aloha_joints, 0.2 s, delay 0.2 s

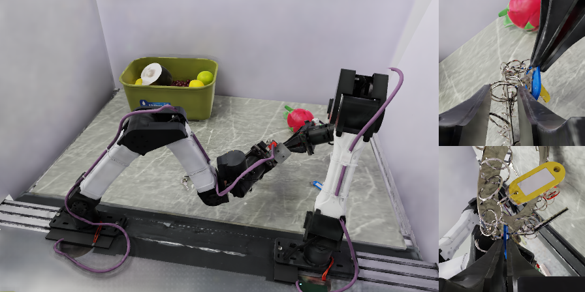R joints -10 108 68 -55 -61 9, 299 -206 118, 10 87 -48, -32 -43 -85, 3. L joints -76 132 65 79 -49 42, 266 -159 129, 89 -44 13, -31 -78 -54, 23. Camera -452 -143 705, 77 14 -62, 17 -98 0
[-1.322, 2.311, 1.132, 1.378, -0.853, 0.734, 0.26, -0.182, 1.889, 1.179, -0.965, -1.073, 0.153, 0.04]

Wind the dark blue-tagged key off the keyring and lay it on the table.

[-1.318, 2.312, 1.134, 1.389, -0.876, 0.739, 0.13, -0.185, 1.985, 1.303, -1.186, -1.070, -0.163, 0.00]
